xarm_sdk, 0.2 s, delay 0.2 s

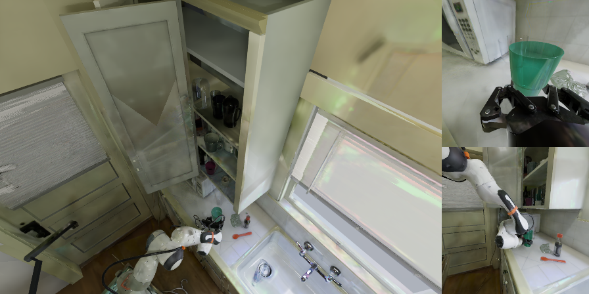R 712 -44 50, 90 28 -34, 30 -95 0, 72. Camera 106 -507 1749, 54 38 -75, 58 -82 0
arm.set_servo_cartesian([711.7, -44.0, 49.6, -179.8, -70.2, 17.3])
arm.set_gripper_position(677)

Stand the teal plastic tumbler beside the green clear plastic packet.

arm.set_servo_cartesian([711.7, -44.0, 49.5, -179.0, -70.1, 16.5])
arm.set_gripper_position(850)
